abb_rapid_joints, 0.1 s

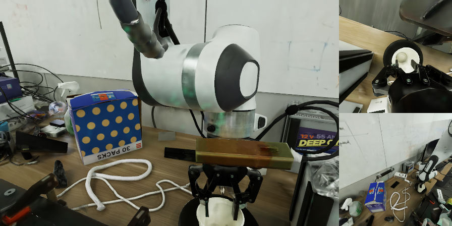R joints -29 26 -3 -147 -22 166 -30, 327 -207 110, -18 -3 -98, -32 95 3, 47. Camera 5 -261 448, 83 42 -36, 45 -89 -3
MoveAbsJ [-29.4,25.5,-2.7,-146.9,-21.6,165.8,-29.8], vmax, fine, tool0;
g_MoveTo 47.1;

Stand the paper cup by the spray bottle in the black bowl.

MoveAbsJ [-33.2,12.8,2.0,-150.5,-15.5,155.8,-36.3], vmax, fine, tool0;
g_MoveTo 83.8;
